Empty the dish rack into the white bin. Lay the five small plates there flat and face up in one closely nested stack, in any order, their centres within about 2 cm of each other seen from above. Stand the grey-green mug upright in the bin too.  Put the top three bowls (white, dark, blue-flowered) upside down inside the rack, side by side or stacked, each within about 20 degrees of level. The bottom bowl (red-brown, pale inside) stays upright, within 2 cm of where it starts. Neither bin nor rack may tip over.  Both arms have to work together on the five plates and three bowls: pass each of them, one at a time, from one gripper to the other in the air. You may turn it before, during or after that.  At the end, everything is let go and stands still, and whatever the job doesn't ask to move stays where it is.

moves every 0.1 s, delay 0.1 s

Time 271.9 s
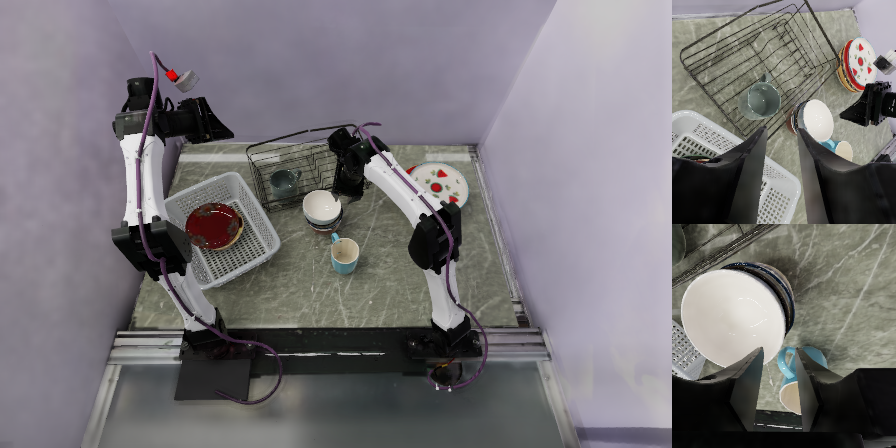C559 R505703395488594533598517488032 L431658413563547562576446463031

L501529489496500509469
L500543483494500513480
L501544477494501516500
L500538475497502519500
L498534475498502520500
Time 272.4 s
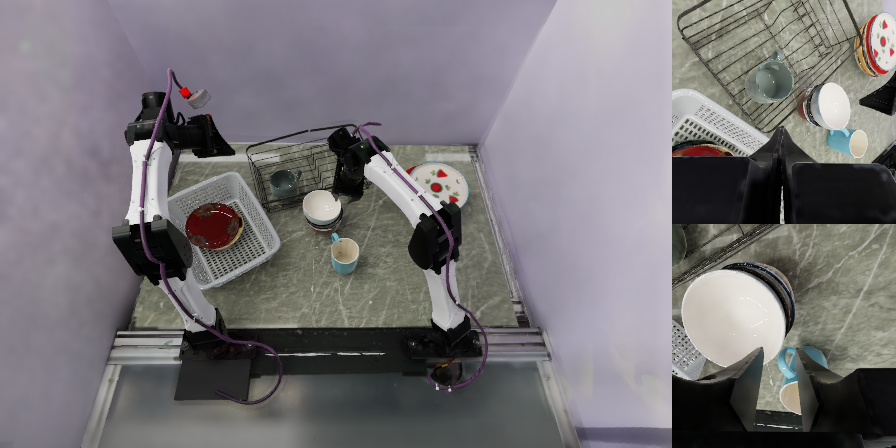C559 R505703395488594533598517488032 L432673408559559555581452466000

L496535474498503520500
L495538473497504520500
L494539473496504520500
L494539471495505520500
L494537470495505520500
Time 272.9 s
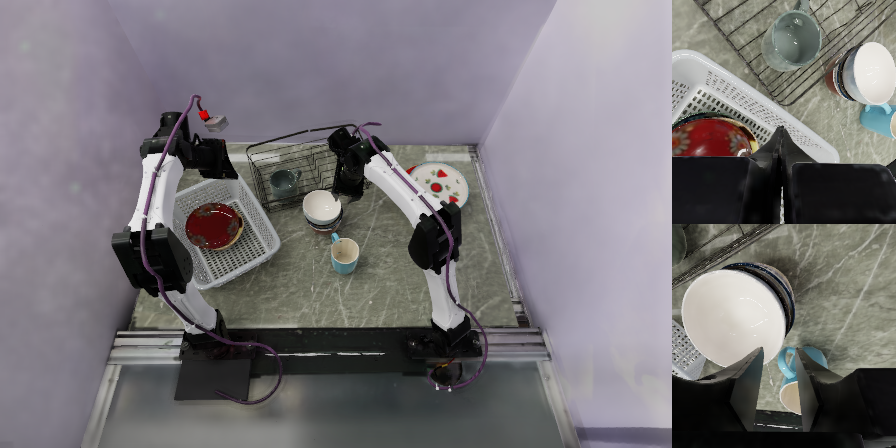C559 R505703395488594533598517488032 L432688398548573548587467463000

L494535470496505519500
L493536469496506519500
L492536468496506519500
L491536468495507518500
L491538469495507518500
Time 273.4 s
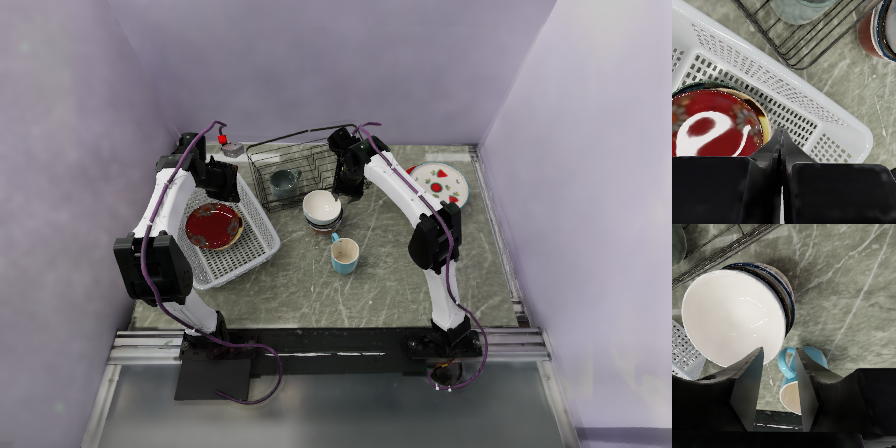C559 R505703395488594533598517488032 L431702387536585538589481458000

L490539470495507517500
L491538471495507516500
L491527477497505513500
L492522484499504511500
L493520488500502509500
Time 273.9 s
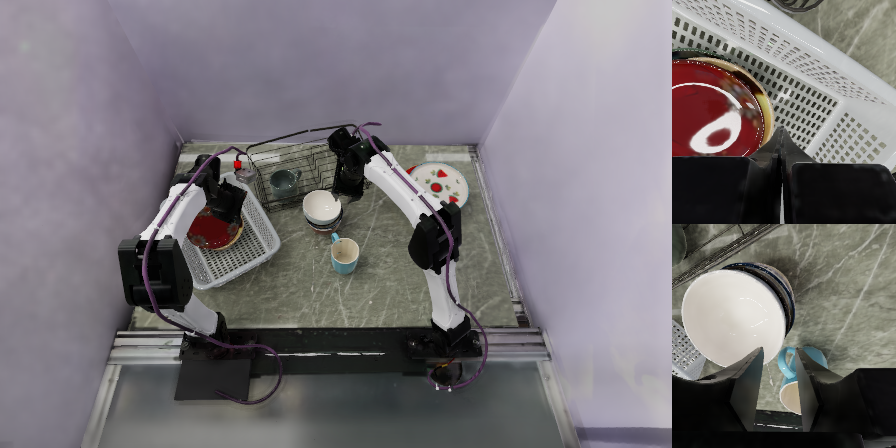C559 R505703395488594533598517488032 L429715379527592530587491451000

L494521488499502507500
L495519488499501506500
L496516489499501505500
L497514490499501505500
L497512490499501504500
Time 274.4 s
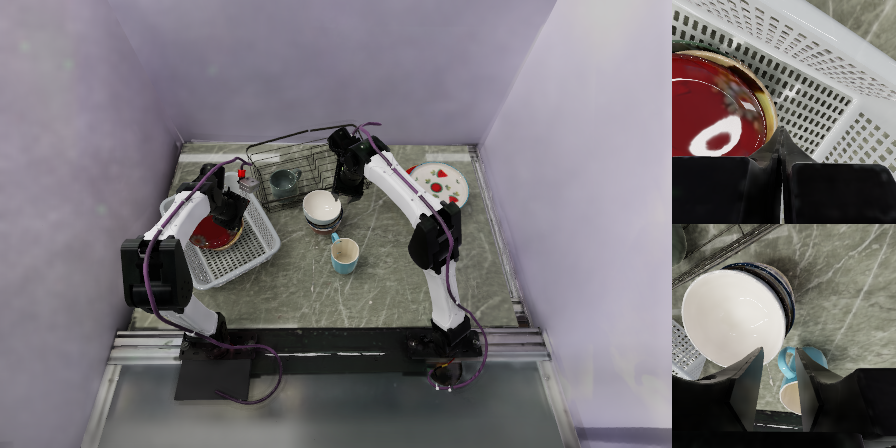C559 R505703395488594533598517488032 L428721377523593530586495449000

L497512490498501504500
L497512489498501504500
L497512488498501504500
L497511488497500504500
L497508489497500503500
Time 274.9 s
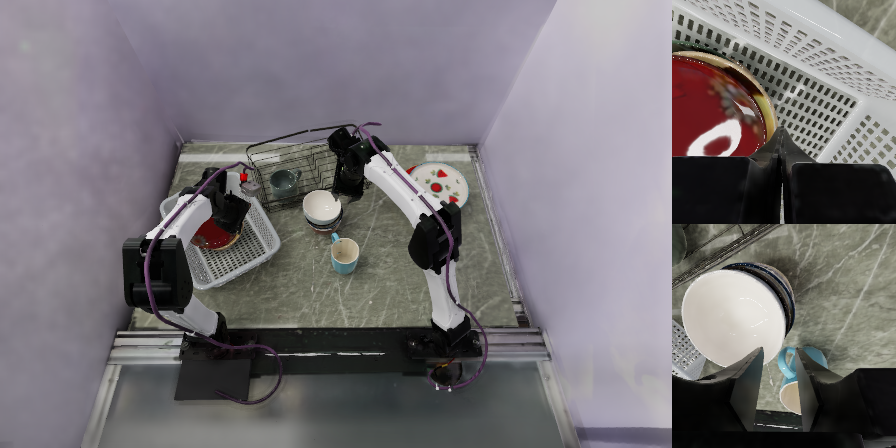C559 R505703395488593533598517488032 L428724376522593530585497448000

L498506490498500503500
L498505490498500503500
L498506490497500503500
L498505489497500503500
L498504490497500502500
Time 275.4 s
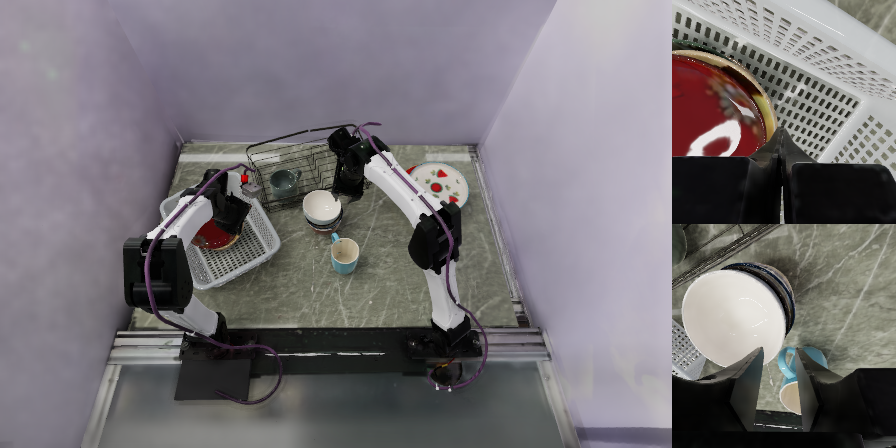C559 R505703395488593533598517488032 L428725376521593529585498448000

L498502492
L499500495
L499499496
L500500497
L500501497
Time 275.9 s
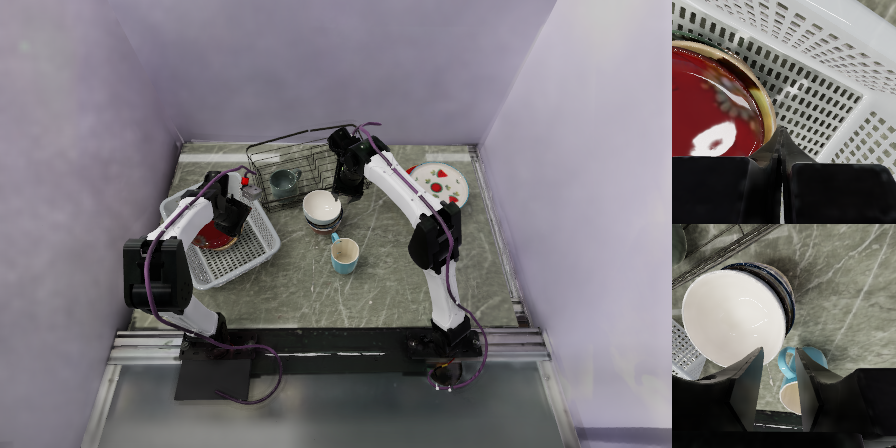C559 R505703395488593533598517488032 L427725374519594528585498448000

hold
hold
hold
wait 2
L500507493500504500500
L499513486501508500500
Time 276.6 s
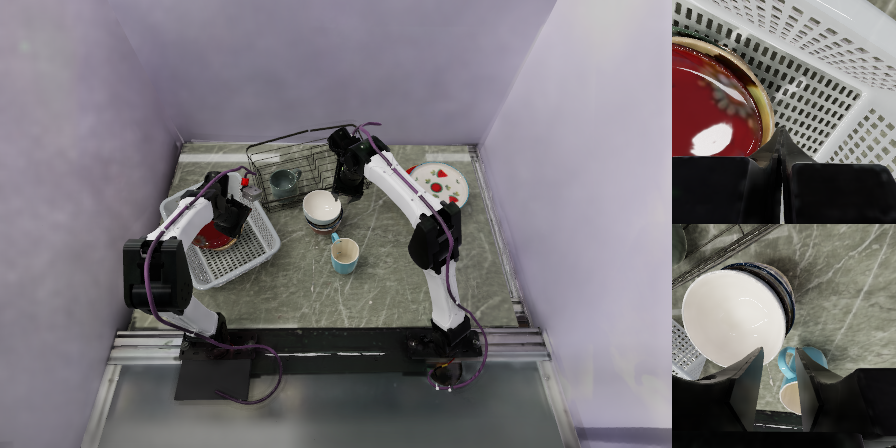C559 R505703395488593533598517488032 L427726373519594527585498447000

L499520488501507500500
L500521498503505499500
L501517510505503498500
L501516512505501498500
L499511513504500498500
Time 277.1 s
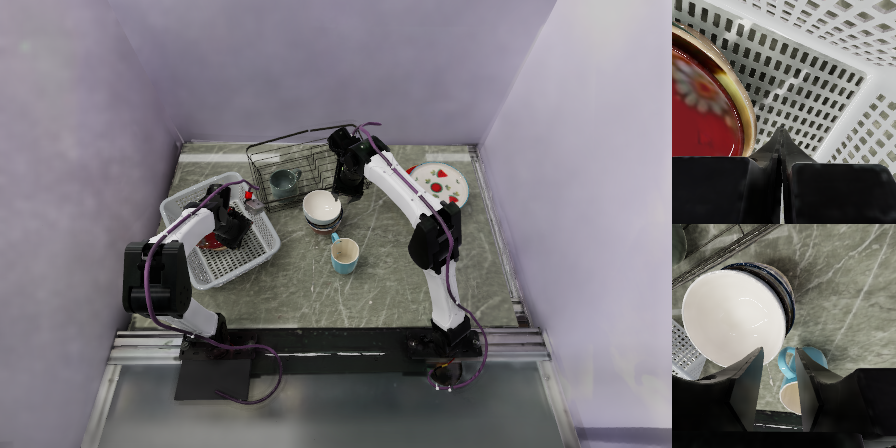C559 R505703395488593533598517488032 L427733368519595525581499442000

L497509513502500498500
L495506513
L493504513
L493502515
L492500517502500498500
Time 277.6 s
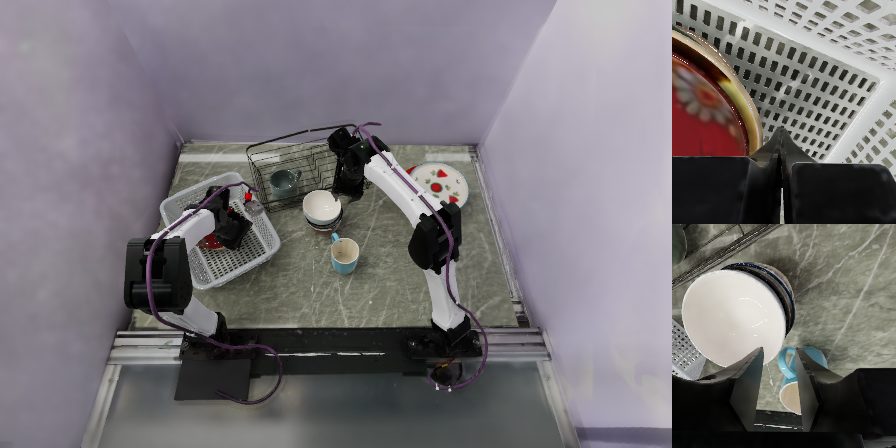C559 R505703395488593533598517488032 L425735369519595524581498442000

L495498517503500498500
L495497518503500498500
L495497517503500497500
L494497518503499498500
L493497518503499498500
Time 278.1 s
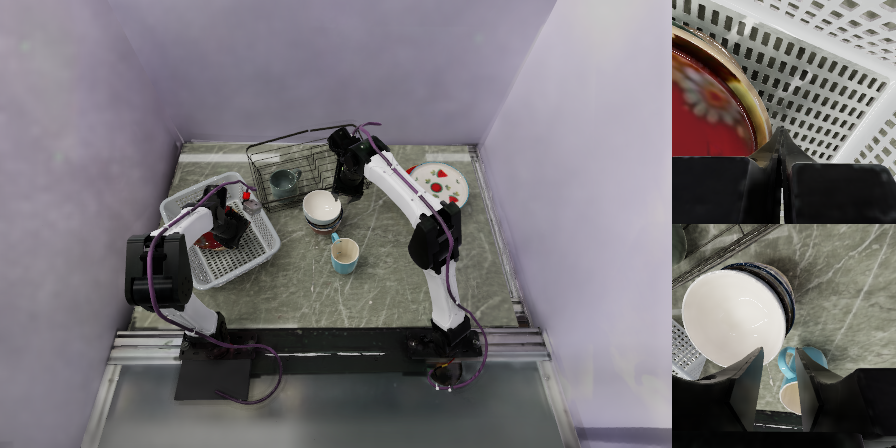C559 R505703395488593533598517488032 L424736370520595524581497441000

L494497516503499499500
L495497515503499499500
L496497514503499499500
L496497514
L496497514
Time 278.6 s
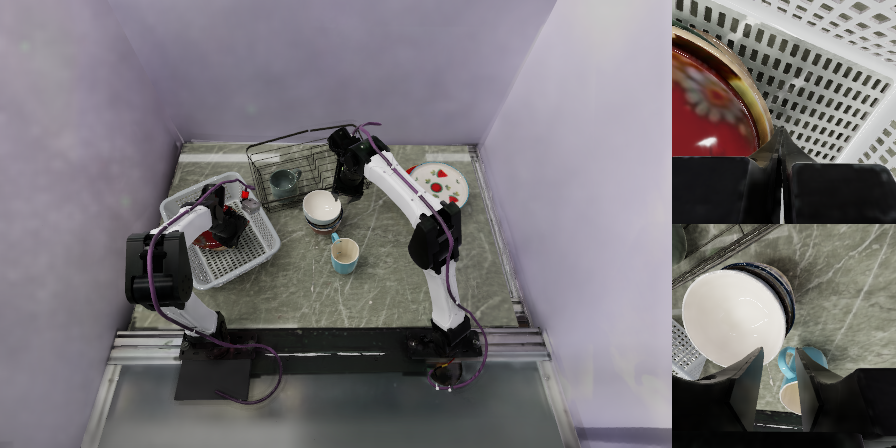C559 R505703395488593533598517488032 L423736371521595524581497441000

L496497513
L497497510
L497498507
L498498506
L498499505
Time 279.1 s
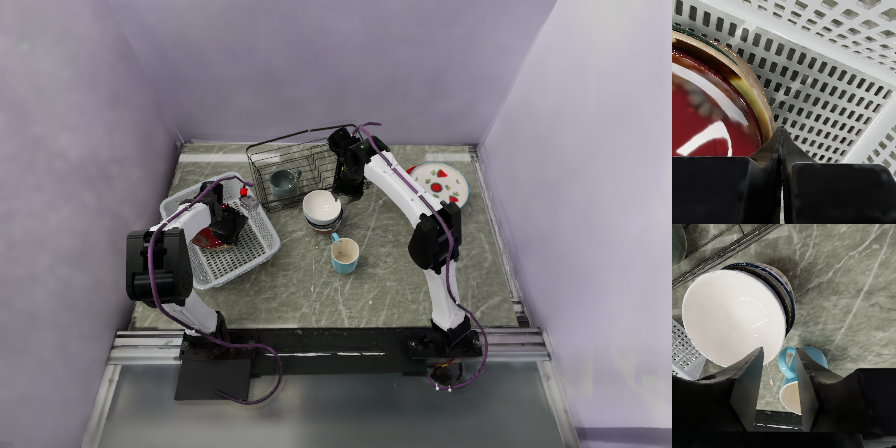C559 R505703395488593533598517488032 L423735373522594525581496442000

L498499505
L498499504
L498499503
L498500502
L498500502
L499500502
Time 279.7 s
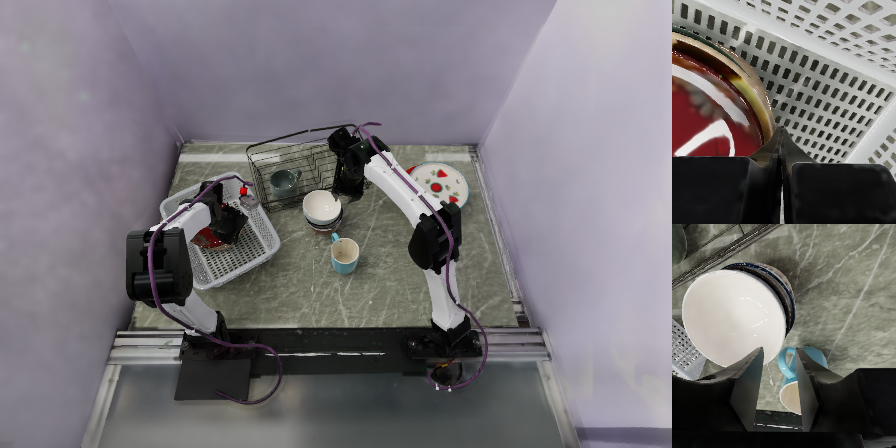C559 R505703395488593533598517488032 L423735374522594526581497442000

L499500501
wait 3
L503498497
L506495494
L507483494
L507470494
L495457498499498501500
L484449501498495502500
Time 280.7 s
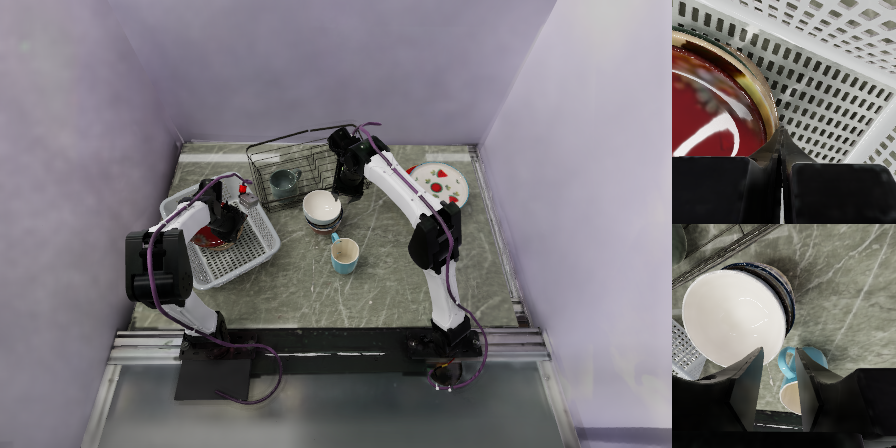C559 R505703395488593533598517488032 L422730376520594529582500442000

L474459501496493503500
L468476492491491502500
L467491487487491502500
L478501484486494500500
L478505487487494500500
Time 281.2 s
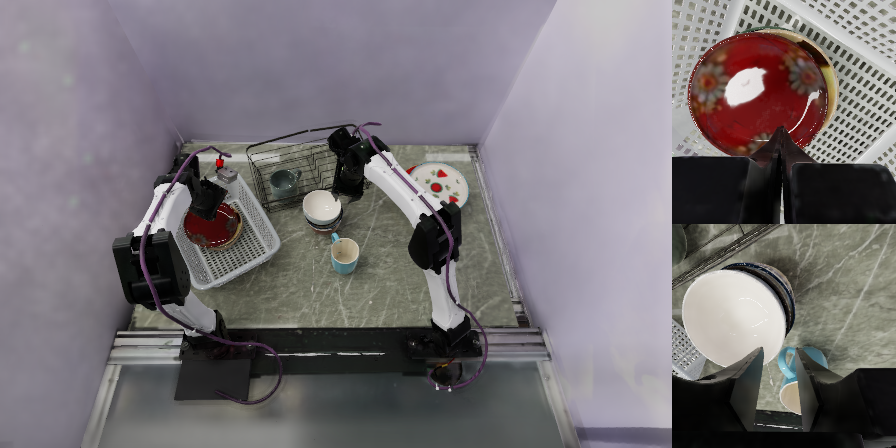C559 R505703395488593533598517488032 L407715385509593536589509454000

L477505489488494501500
L471503495489492501500
L477504494490494501500
L477507494490494500500
L480509493489494500500
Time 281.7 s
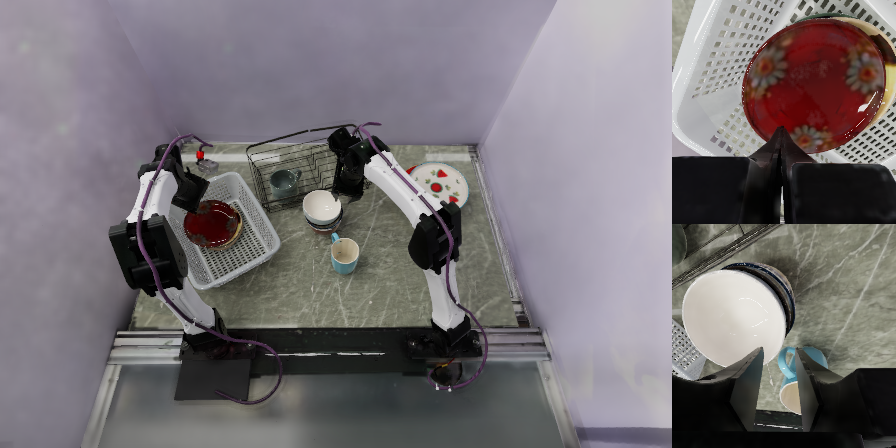C559 R505703395488593533598517488032 L393715389501594533592512464000

L478509496490494500500
L481510494490494499500
L492509489491496498500
L497509488491497497500
L500509488492498497500
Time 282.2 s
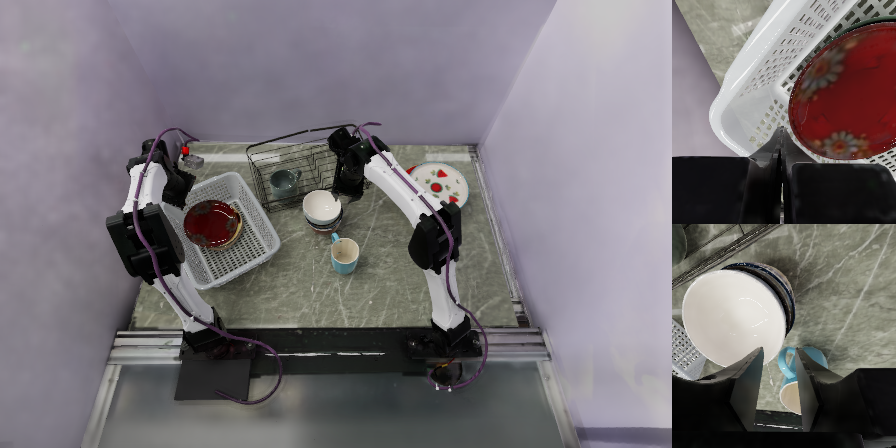C559 R505703395488593533598517488032 L383716393494595531595515471000

L500510490492498497500
L501511489492498497500
L502510489492498497500
L503509489493498496500
L503509489493498496500
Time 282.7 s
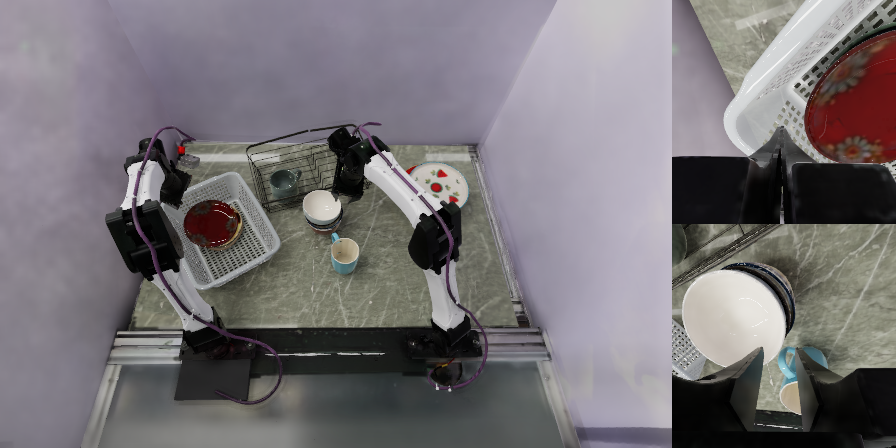C559 R505703395488593533598517488032 L379717395491595529595517474000

L503509489493498496500
L506509488493498496500
L509508488493499496500
L511507487493499495500
L511507487494500495500
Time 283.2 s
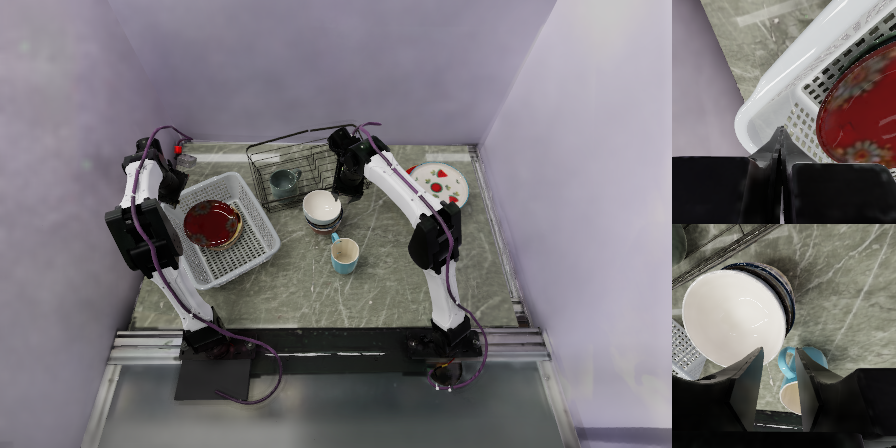C559 R505703395488593533598517488032 L376717396490595529595518475000

L512507487493500495500
L512507486493500495500
L512507487494500495500
L511506490495500496500
L509504494497500496500
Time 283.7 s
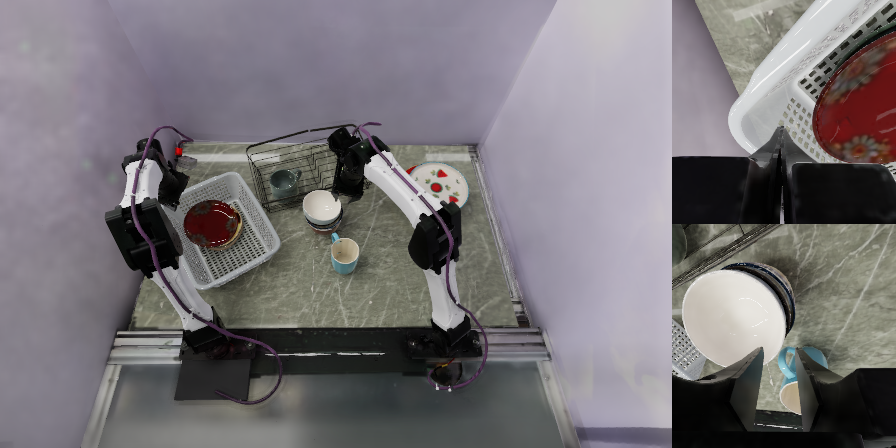C559 R505703395488593533598517488032 L377718393491596525596515475000

L507504496498500497500
L505503498
L503502500
L502502500
L501502500
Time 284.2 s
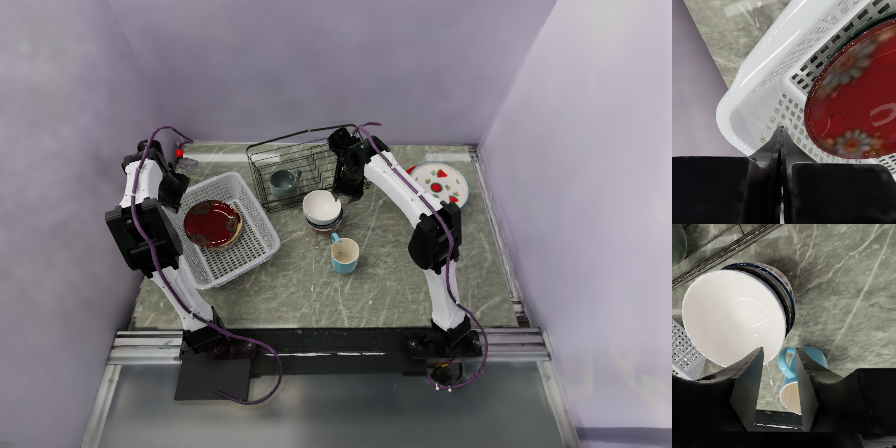C559 R505703395488593533598517488032 L378719392494597523596512475000

hold
hold
hold
hold
hold
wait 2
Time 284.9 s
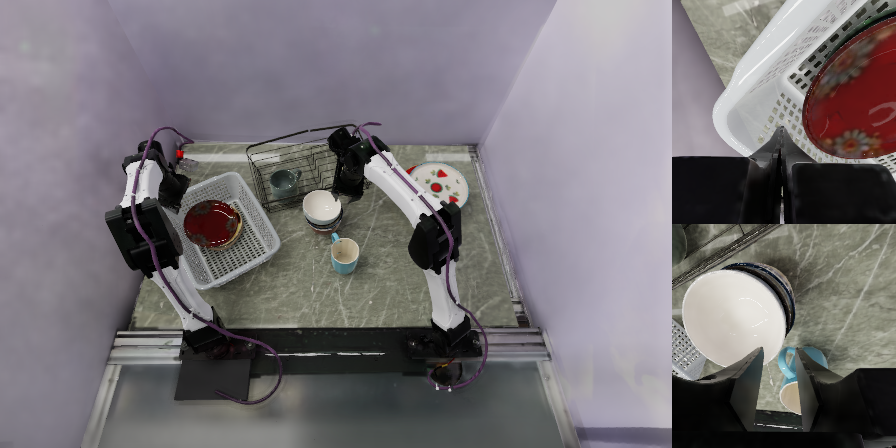C559 R505703395488593533598517488032 L379719392494597523596512475000

hold
L503506506501503499500
L506512510501506498500
L506518509501506498500
L505521506501505499500
L505514503501504500500
L505505504502503501500
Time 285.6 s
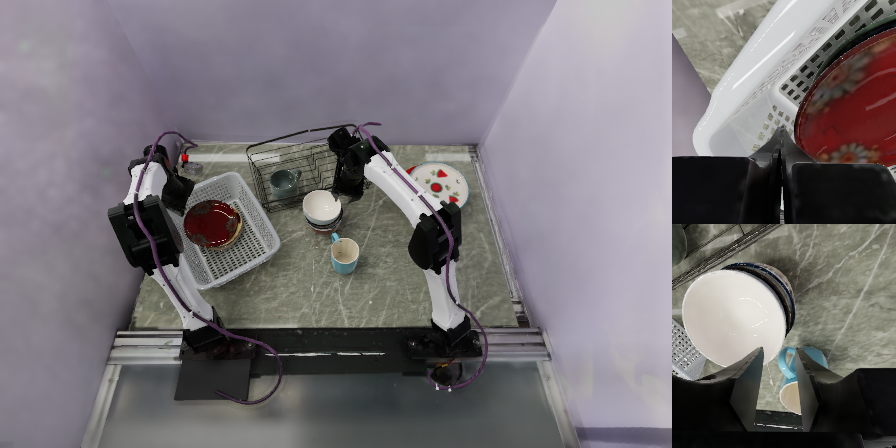C559 R505703395488593533598517488032 L381726392497598521596509473000

L506500505503503502500
L508499503502503501500
L508499500502502501500
L509497500502502501500
L510496499
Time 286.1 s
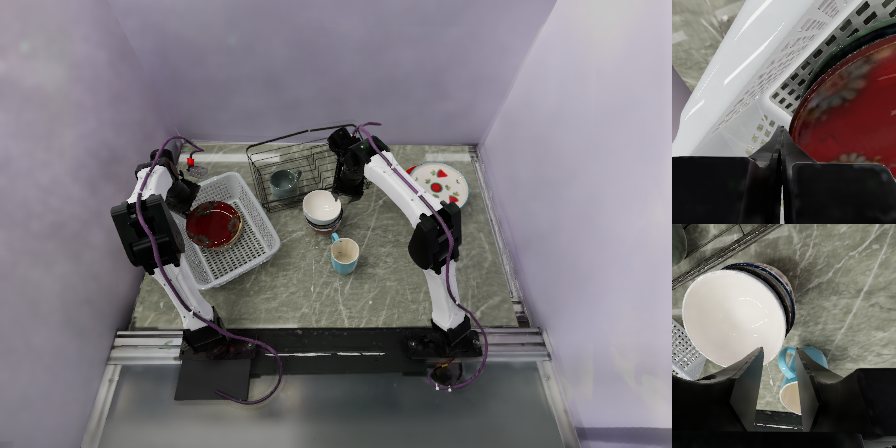C559 R505703395488593533598517488032 L383729392497598522595509471000

L511494499502501501500
L510491499503501501500
L509489499503500501500
L506486499504500501500
L504484500504500501500
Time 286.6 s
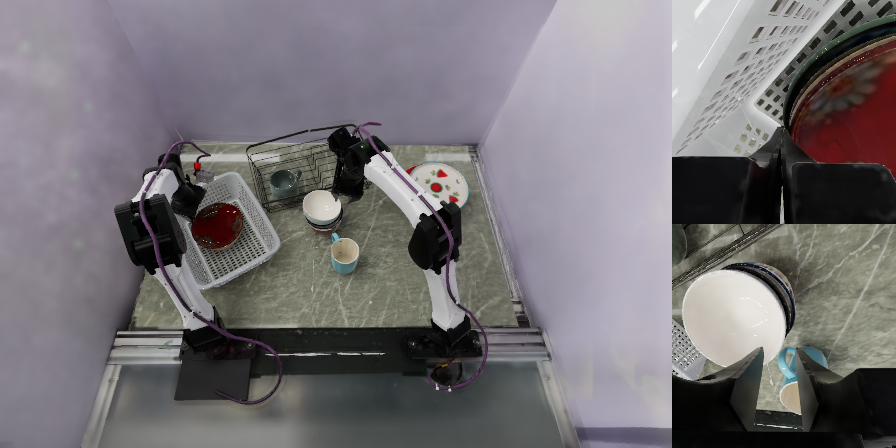C559 R505703395488593533598517488032 L386732391498598521595508470000

L503484501504500501500
L502484502504500501500
L499482503504500501500
L496480503504500501500
L495473503503500501500
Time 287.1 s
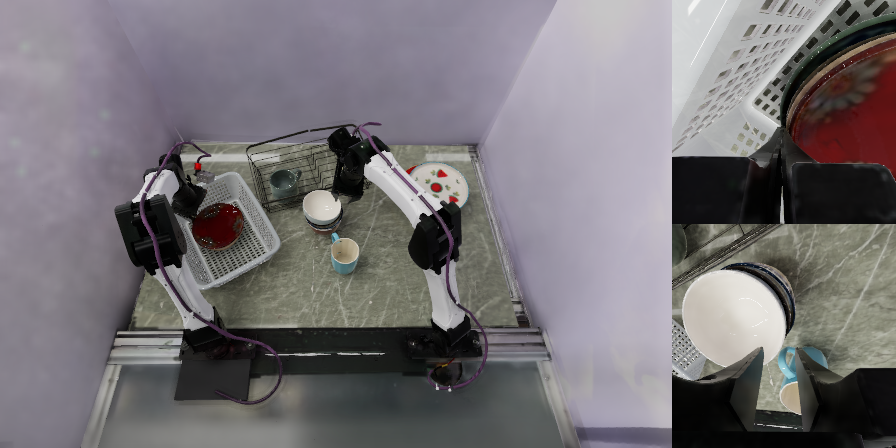C559 R505703395487593533598517488032 L386732391498598521595509470000

L495467503
L497451503503500501500
L499439503503500502500
L500448500503500501500
L500461497
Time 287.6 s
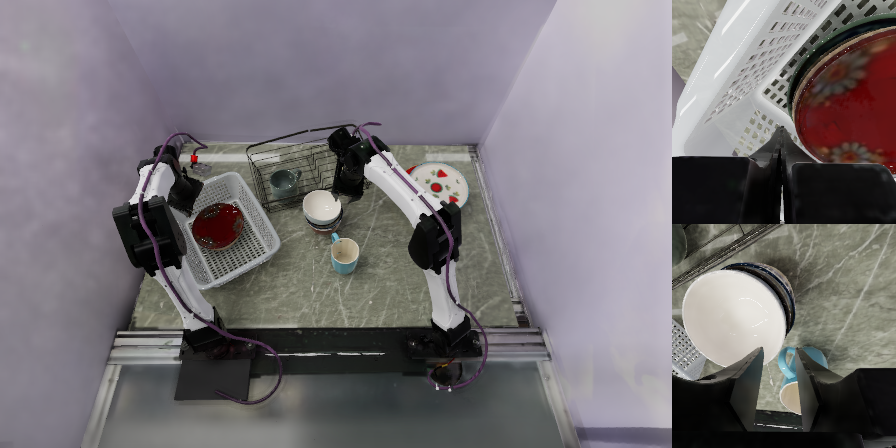C559 R505703395487593533598517488032 L386720393497597523595510470000

L501478494
L501486496
L500487499
L499486501
L499487502
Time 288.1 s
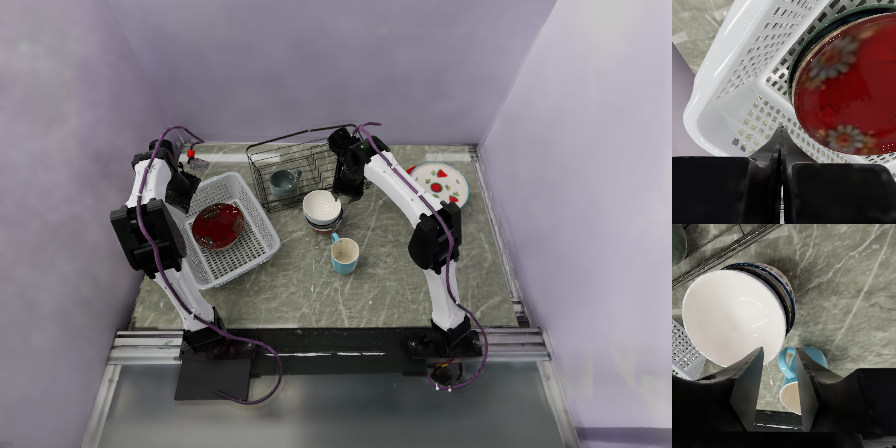C559 R505703395487593533598517488032 L386718391498598521595509470000

L499488503503500501500
L499491502
L499496501
hold
hold
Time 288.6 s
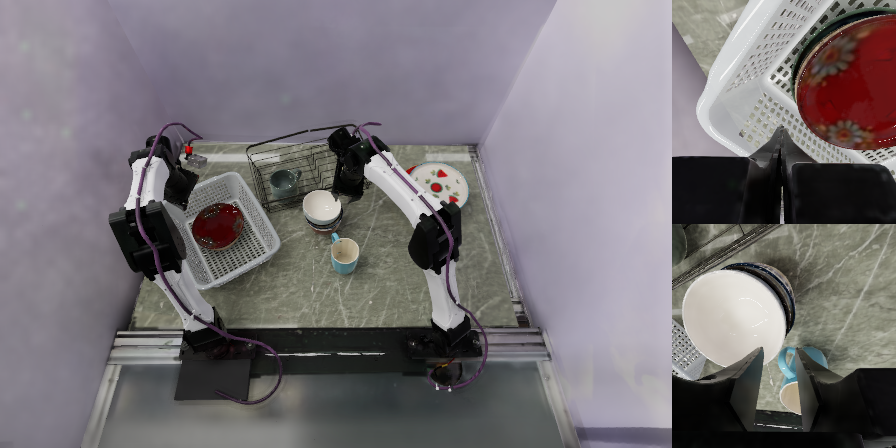C559 R505703395487593533598517488032 L386714392497597524595510470000

L500502500
L499502500
L500502500
hold
L500502500
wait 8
L509484506501499501532
L518467512502498501532
L532457521504497501527
L540457525504497502500
L542475519501495501500
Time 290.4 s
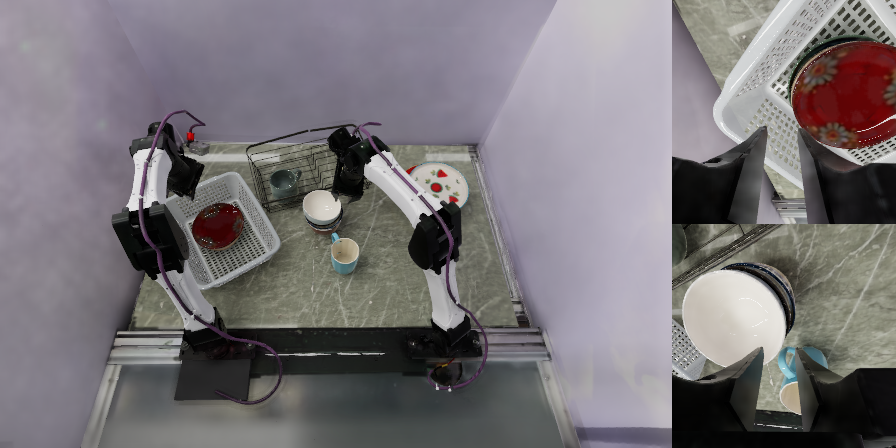C559 R505703395487593533598517488032 L394701400496594533595514471031

L539489515499494500500
L531498511498493500500
L530500513499493500500
L531498517501493501500
L532498518502493501500
